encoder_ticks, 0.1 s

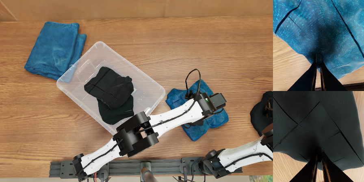R joints -55 112 75 -52 0 41, 205 -547 37, 2 -2 -100, -99 11 -2, 9. L joints -67 138 120 -70 -1 -53, 192 -185 38, 2 0 -100, -24 -97 0, 9. Camera 30 35 898, 33 -1 -94, -3 -100 0
1427,3319,2907,1453,2047,2519,9,1291,3620,3410,1249,2036,1446,9

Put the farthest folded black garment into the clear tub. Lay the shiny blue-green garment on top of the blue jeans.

1438,3313,2936,1386,2044,2519,0,1292,3659,3559,1126,2045,1452,0
